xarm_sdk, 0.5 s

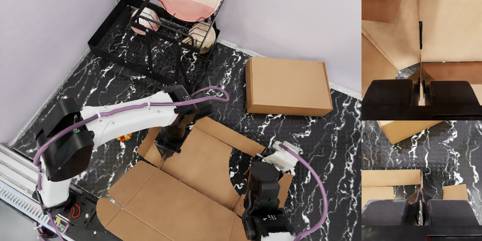R 367 -170 65, 85 -3 -52, -5 -100 -2, 2. L 259 93 45, -19 1 -98, -5 -100 0, 2. Camera 146 -20 750, 31 17 -94, 45 -89 -1
right.set_servo_cartesian([366.8, -170.2, 65.0, -177.4, -58.3, -4.9])
right.set_gripper_position(22)
left.set_servo_cartesian([259.0, 93.3, 44.8, 180.0, 11.2, -2.7])
left.set_gripper_position(19)

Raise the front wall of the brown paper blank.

right.set_servo_cartesian([328.5, -169.0, 100.8, -179.8, -56.5, -3.5])
right.set_gripper_position(155)
left.set_servo_cartesian([260.6, 95.0, 103.0, 180.1, 11.1, -3.5])
left.set_gripper_position(160)
